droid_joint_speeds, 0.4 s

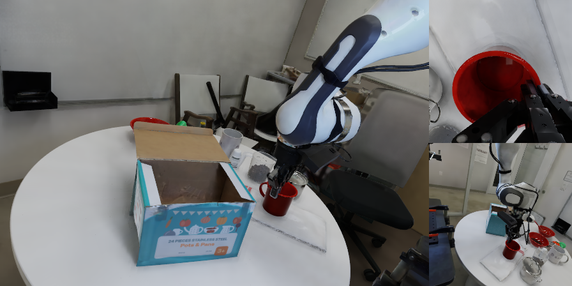R joints -2 43 -13 -122 13 163 -24, 519 -163 84, -4 -6 -100, 0 100 -6, 5. Camera 270 496 499, 55 -72 -42, -69 -68 25

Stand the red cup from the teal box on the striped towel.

[0.00, 0.00, 0.00, 0.00, -0.02, 0.01, 0.02, 1.00]
